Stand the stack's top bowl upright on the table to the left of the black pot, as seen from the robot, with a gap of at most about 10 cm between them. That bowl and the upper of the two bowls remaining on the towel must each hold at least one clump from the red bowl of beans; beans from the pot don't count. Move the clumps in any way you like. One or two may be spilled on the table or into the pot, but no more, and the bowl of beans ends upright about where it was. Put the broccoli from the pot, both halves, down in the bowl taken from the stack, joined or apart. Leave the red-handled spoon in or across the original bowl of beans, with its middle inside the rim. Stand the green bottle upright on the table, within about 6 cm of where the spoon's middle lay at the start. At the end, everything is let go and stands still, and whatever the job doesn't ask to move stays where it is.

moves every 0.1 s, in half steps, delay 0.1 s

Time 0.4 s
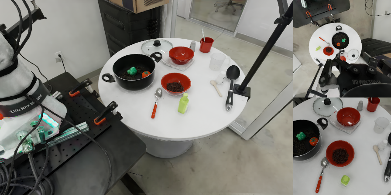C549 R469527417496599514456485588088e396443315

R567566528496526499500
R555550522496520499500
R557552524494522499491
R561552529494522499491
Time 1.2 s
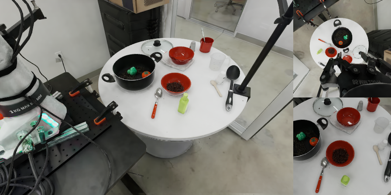C549 R483545422496599512475487596077e409442328

R570562534494526499495
R556550530496520499500
R560554533496520501492
R562558533496522501492
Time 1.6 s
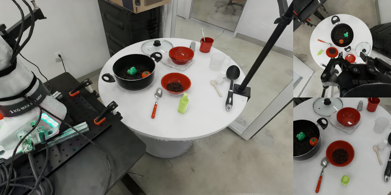C549 R490553424497599510484489598069e417443335

R570564534496524499495
R558550530496520499500
R560556531496520499493
R564558531496522499492
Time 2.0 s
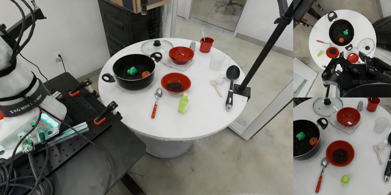C549 R496562427497600509494491599062e425446342

R572566532496526499493
R561552527496520499500
R563558529496520499492
R564560531496522499492
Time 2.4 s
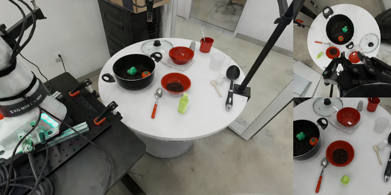C549 R503571430497600507504493600054e433450348

R572568532496526497495
R559554528498520498500
R561560529496520497493
R562562533496522497493
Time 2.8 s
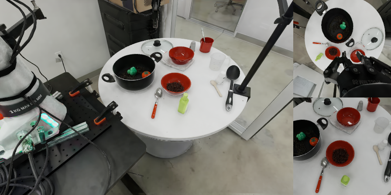C549 R509578433497600506513494599047e440455353

R570568536496526497493
R556554532496520497500
R558560532496520497492
R562564533496522497492
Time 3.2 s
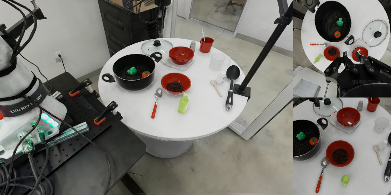C549 R516587435497600505523496597040e446461359

R570572536496524497495
R558558530496518497500
R560564531496520497496
R562566533496522497500
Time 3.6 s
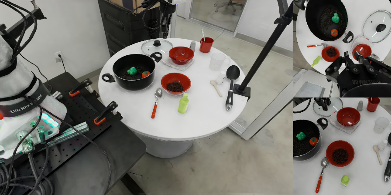C549 R523596438497600504532497595032e452469364

R566572536497526495500
R554558530496520497500
R554564532496520497500
R556568532496522497500
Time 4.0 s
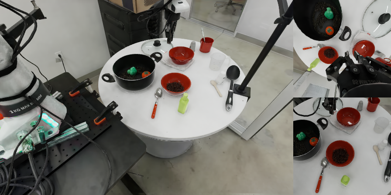C549 R530607441498600502543498590028e457479370

R558570532496524497500
R548560529496520499500
R541556526496516499500
R533550523496512501500
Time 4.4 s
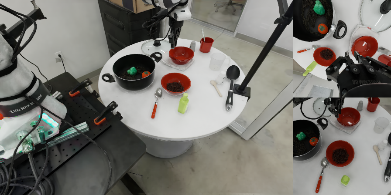C549 R536616444500600502551498586028e461489374

R527542520498510502500
R524536518498508502500
R520530515498508502500
R516524512498508502500
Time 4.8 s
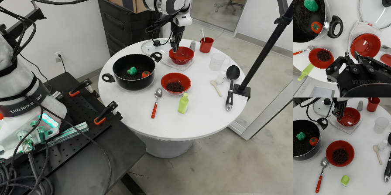C549 R540623445501600501553499585028e463496376

R512520512497508504500
R510518512497506504500
R510516512497506504500
R513516510498506502500
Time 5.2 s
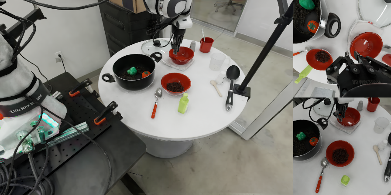C549 R541626446501600501554499584028e464500377

R509512509498506502500
R507508507
R505502507
R503498507
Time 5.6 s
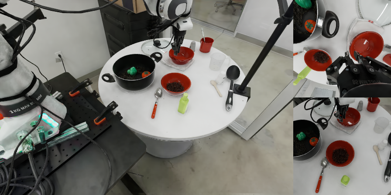C549 R542628447501600501555499583028e465503377

R501498504
R501498504
R501500504
hold
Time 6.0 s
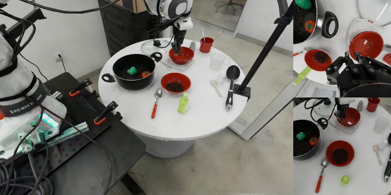C549 R542628447501600500556499583028e464504378

hold
hold
hold
hold
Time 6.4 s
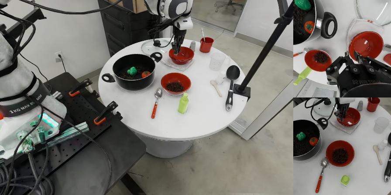C549 R543628447500600500557500582028e464505378

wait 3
R496520499
R492542499
R492552499
R495556503
R501544508
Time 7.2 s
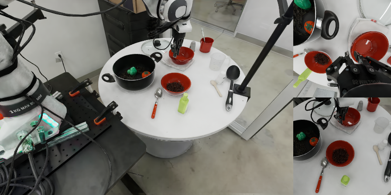C549 R541632446499600499557502582028e465507378

R507532511
R510520514505500497500
R510514514505500495500
R510508512505500495500
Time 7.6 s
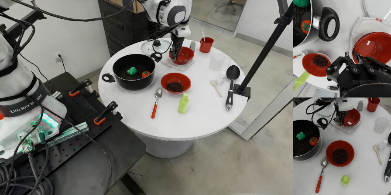C549 R540637446498600498557503582028e465511379

R509508509505500497500
R509506509505500497500
R509506509505500497500
R507506507505500497472
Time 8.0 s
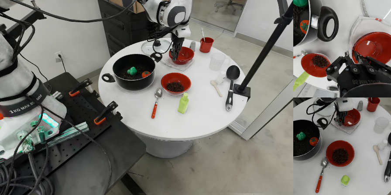C549 R541638446498600498557503582028e465512379

R507506507505500497472
R507504507505500497475
R503504505503500496485
R502502502502500498494
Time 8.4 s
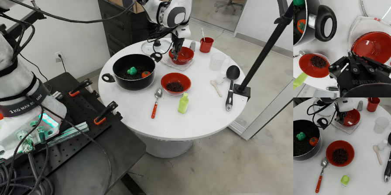C549 R542638447499600499557501582004e465512379

hold
hold
hold
hold
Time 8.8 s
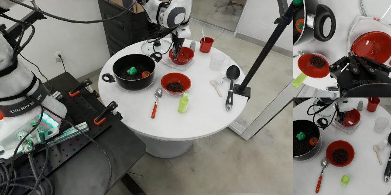C549 R542638447500600500557500582001e465512379

R496502497
R496502497
R496500497
R496494497
R496486497
R496464497
R496440497
R496402497
R495368495
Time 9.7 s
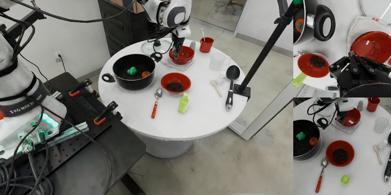C549 R542637448501600500557499582001e465512379

R489386492
R482418485495500505498
R478454481493498507498
R478478481493498507498
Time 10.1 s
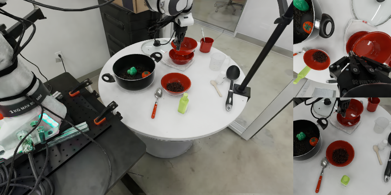C549 R544624450503600503557496582001e464502378

R482486485493498505498
R484484488495498505498
R489480492
R493480495
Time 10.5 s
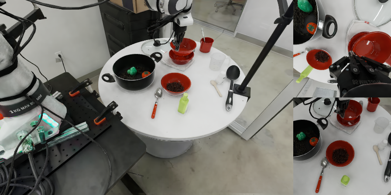C549 R542623448501600501557499582001e463501378

R496486497
R498494498
hold
R500506498
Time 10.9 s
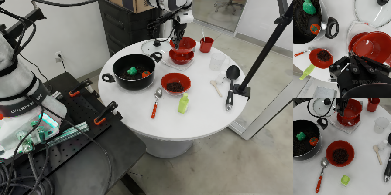C549 R541620447499600500557500582001e463498377

R502506500
R504504503
R506502503
R506502503
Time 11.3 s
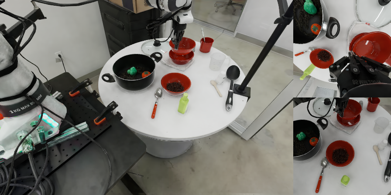C549 R541621447499600500556501583001e463498377

R506502503
R506502503
R506502503
R479490505
R451478507500496498498
R426466510
R406464507500492498498
R395464501500492498498
R391468497500492498498
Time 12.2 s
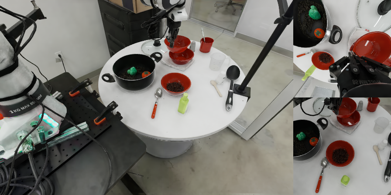C549 R532618450499600500553500585001e459493378

R419476489
R419480489500496498498
R417484488500494498498
R404486492500492498498
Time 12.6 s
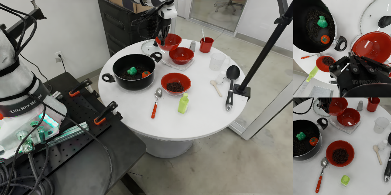C549 R520616451499600500548501588001e453485378

R424488495
R418488496500494498498
R415488498500494498498
R403488498500492498498
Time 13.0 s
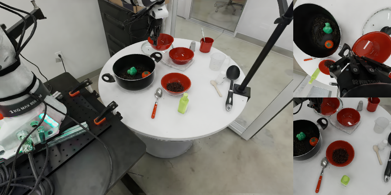C549 R509615451499600500544501590001e449480378

R426490498501494496498
R421490499501494496498
R417492498501492496498
R405496499501492496498
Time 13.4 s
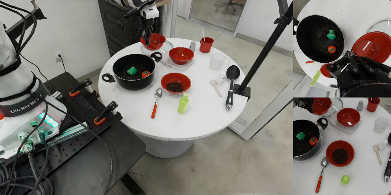C549 R497615452498600499540501592001e444476379

R426494498501494496498
R423498499501494496498
R419500499501492496498
R409502501503490496498
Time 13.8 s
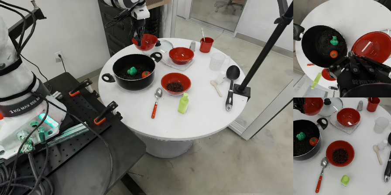C549 R486616453499600499535501594001e440474379

R427500500502494498498
R425504500502494498498
R423508501503492496498
R413514502503492496498
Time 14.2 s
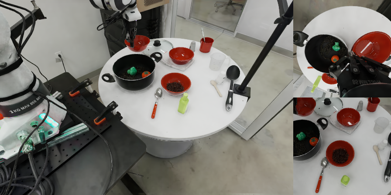C549 R475618454498600499531501595001e436472380

R429510502501494496498
R427516502500494498498
R427522504502492498498
R421532505503490496498
